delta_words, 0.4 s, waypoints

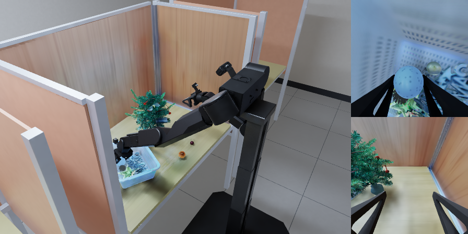R 86 911 1558, -75 36 56, 59 -3 81, 99. L -343 1158 1213, -31 95 2, 70 21 68, 58. Camera 1197, 0 56 83, 100 0 0

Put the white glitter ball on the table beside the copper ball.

R close 1 L left 3 up 14 away 5 tipaway 0 close 9
